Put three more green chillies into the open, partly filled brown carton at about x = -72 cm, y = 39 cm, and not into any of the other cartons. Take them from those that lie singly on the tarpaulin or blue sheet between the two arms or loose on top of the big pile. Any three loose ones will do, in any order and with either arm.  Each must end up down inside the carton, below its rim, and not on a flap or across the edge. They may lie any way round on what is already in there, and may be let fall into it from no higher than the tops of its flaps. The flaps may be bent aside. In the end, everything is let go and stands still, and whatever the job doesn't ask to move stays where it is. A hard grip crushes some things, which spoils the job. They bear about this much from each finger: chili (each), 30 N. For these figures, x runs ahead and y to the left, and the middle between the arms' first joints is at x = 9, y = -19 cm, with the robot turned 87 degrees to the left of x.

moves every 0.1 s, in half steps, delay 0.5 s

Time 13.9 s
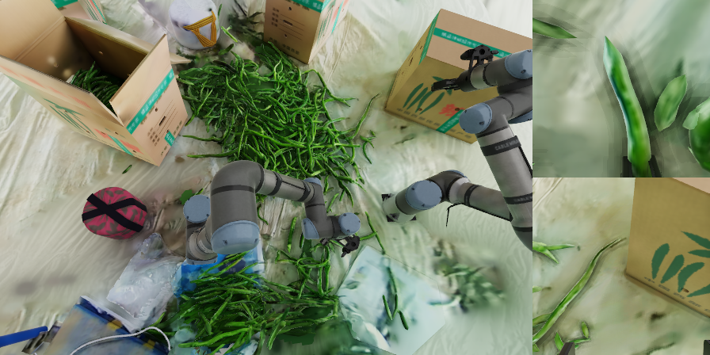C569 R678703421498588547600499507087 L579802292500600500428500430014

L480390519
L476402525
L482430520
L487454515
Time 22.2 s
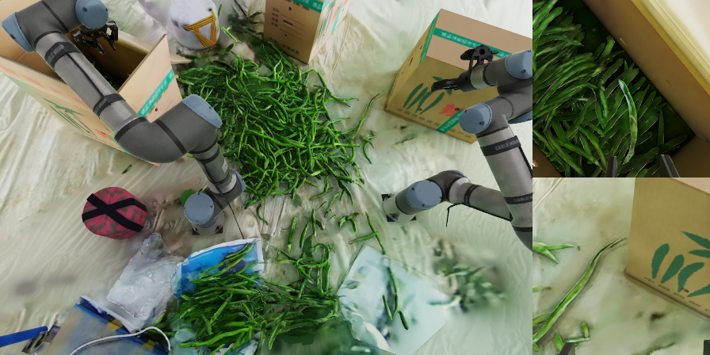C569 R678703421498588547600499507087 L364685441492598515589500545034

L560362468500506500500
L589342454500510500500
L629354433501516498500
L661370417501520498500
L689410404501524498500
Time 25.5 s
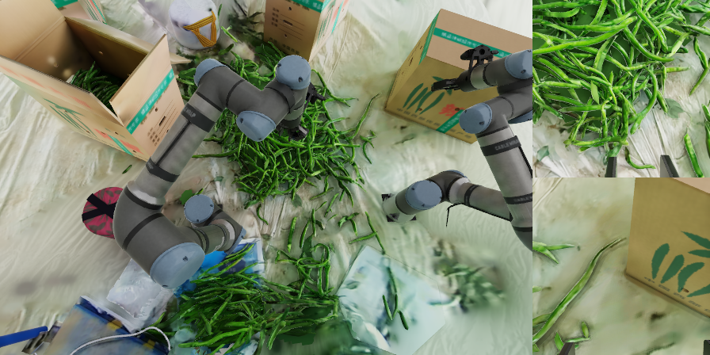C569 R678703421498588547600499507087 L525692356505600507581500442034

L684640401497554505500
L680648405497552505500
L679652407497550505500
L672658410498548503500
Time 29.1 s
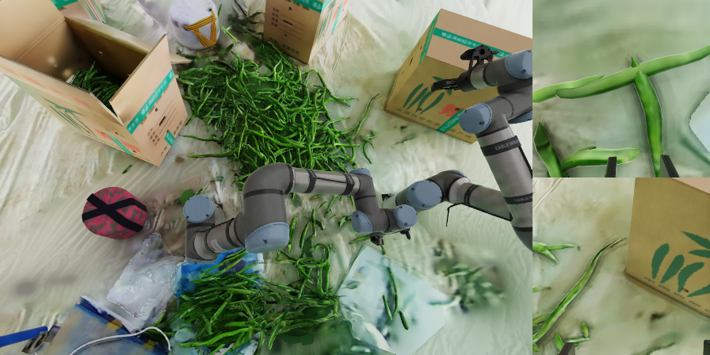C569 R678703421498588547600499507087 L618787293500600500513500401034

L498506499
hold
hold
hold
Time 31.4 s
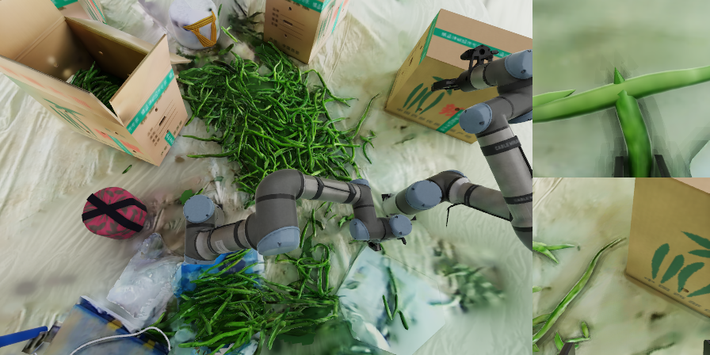C569 R678703421498588547600499507087 L621801290499600500521500402024

hold
L500500500500500500508
L500500500500500500508
L500500500500500500506
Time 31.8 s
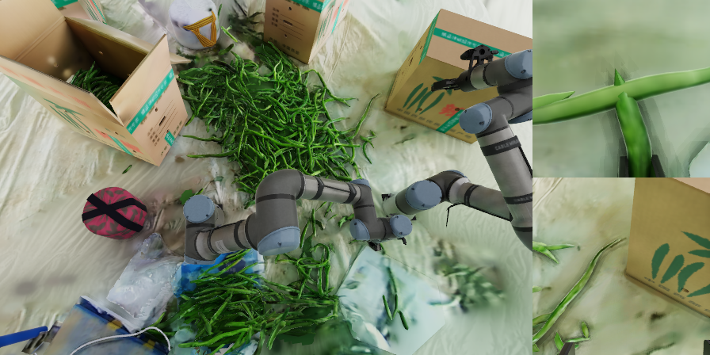C569 R678703421498588547600499507087 L622801290499600500521500402018

L500500500500500500506
hold
L500500500500500500494
L500500500500500500493
L500500500500500500493
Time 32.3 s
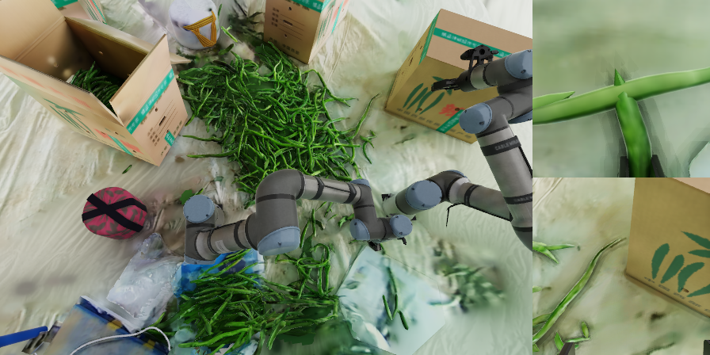C569 R678703421498588547600499507087 L622801290499600500521500402021

L500500500500500500493
hold
hold
hold
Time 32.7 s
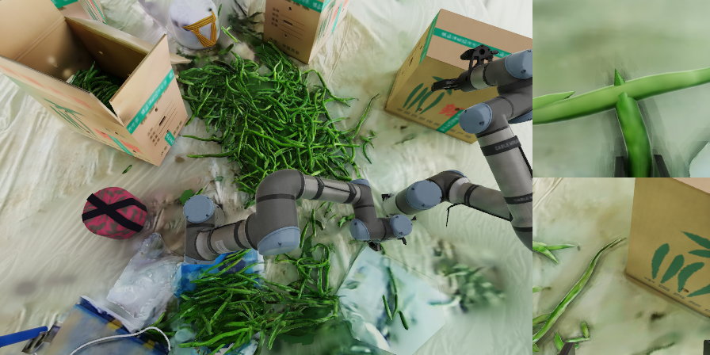C569 R678703421498588547600499507087 L622801290499600500521500402024

hold
hold
L490494497
L482488494
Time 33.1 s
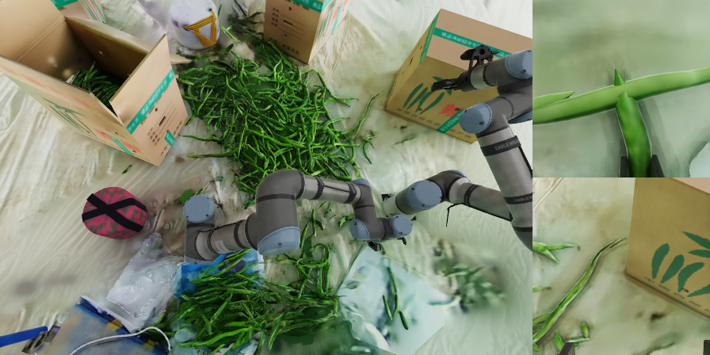C569 R678703421498588547600499507087 L622801290499600500521500402017

L474464489
L470442487
L473416491
L475400495
L475390504
L472388509
L471396514
L470406520
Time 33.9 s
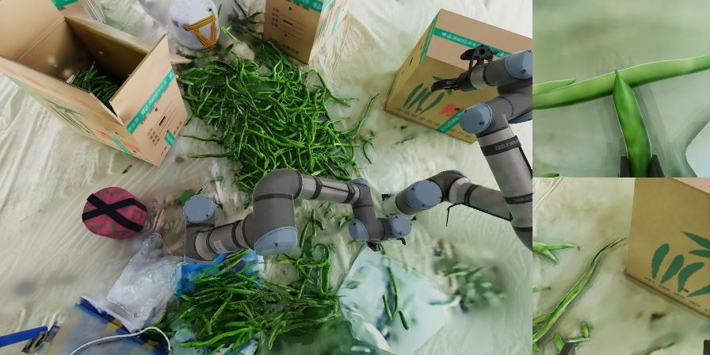C569 R678703421498588547600499507087 L619798289499600500521500402017

L477432517
L484456512
L489476507
L494488503
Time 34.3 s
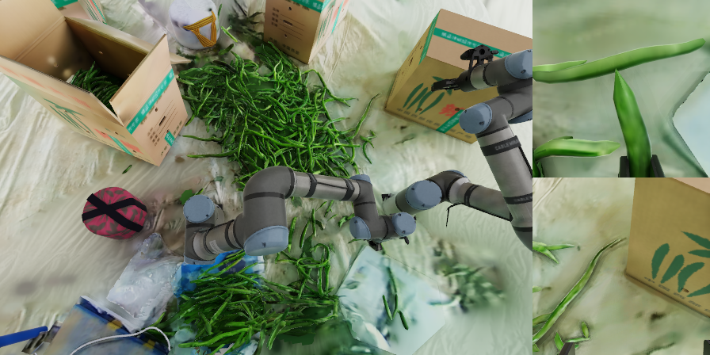C569 R678703421498588547600499507087 L616786289499600500521500402017

L496492502
L497496501
L497496501
hold
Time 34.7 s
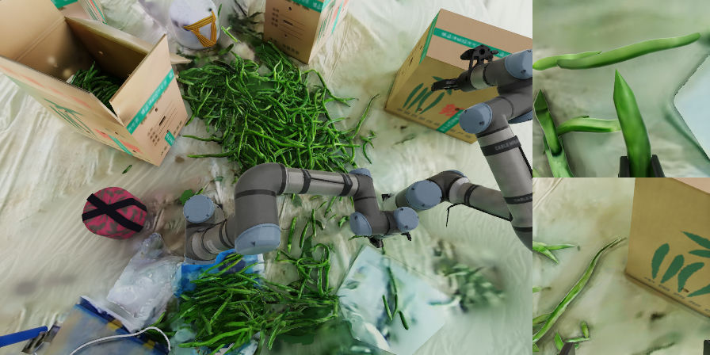C569 R678703421498588547600499507087 L613777291499600500521500402017

hold
hold
L492484507500498500500
L484468512501496498500
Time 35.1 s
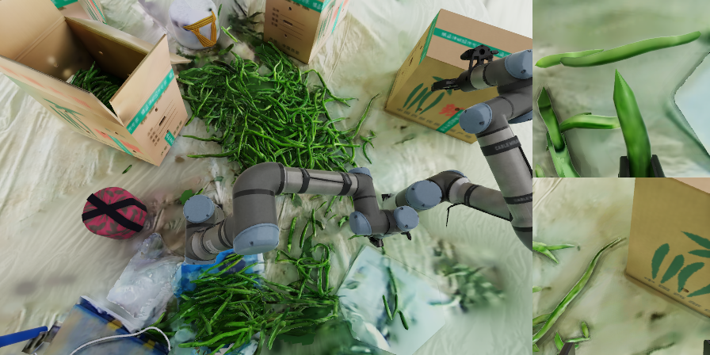C569 R678703421498588547600499507087 L613776291499600500521500402017

L464436526499492497500
L448410534499488497500
L421372553500480496500
L397342567500476496500
L377324581501470494500
L363314589503466495500
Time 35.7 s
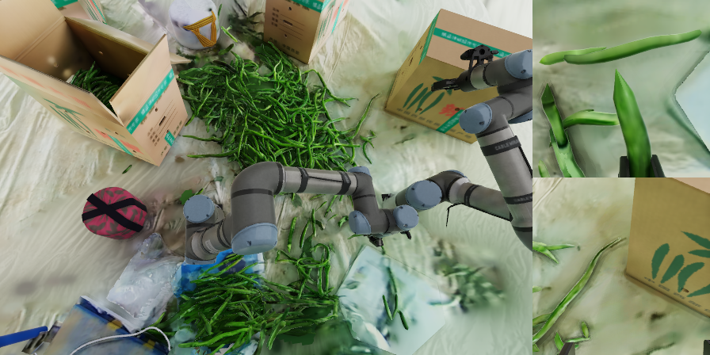C569 R678703421498588547600499507087 L612774292500600500522500402017

L350314596503464495500
L343316601503462495500
L335322606503460495500
L330326610503458495500
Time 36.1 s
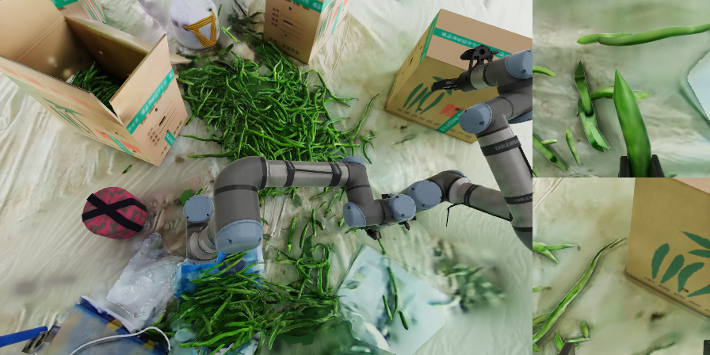C569 R678703421498588547600499507087 L603760298501600500528500404017

L326334614503456495500
L320340616503454495500
L316346618503454495500
L314352619503452495500
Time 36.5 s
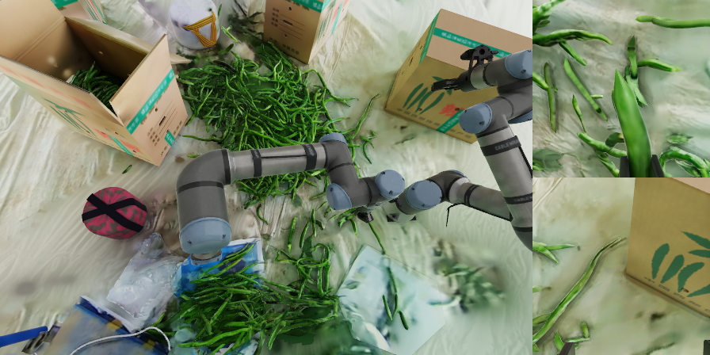C569 R678703421498588547600499507087 L586737309503600502542500409017

L310358621503452495500
L309362623505450496500
L304368623504450498500
L302372623504450498500
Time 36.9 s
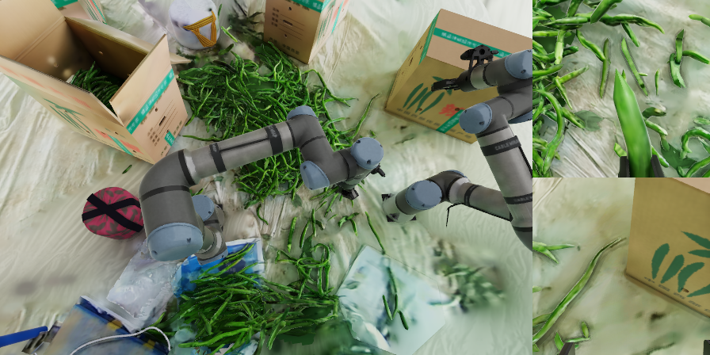C569 R678703421498588547600499507087 L565717323505600504558500418017

L299378624504450498500
L296382625504450498500
L295388624504450498500
L292392625504450498500
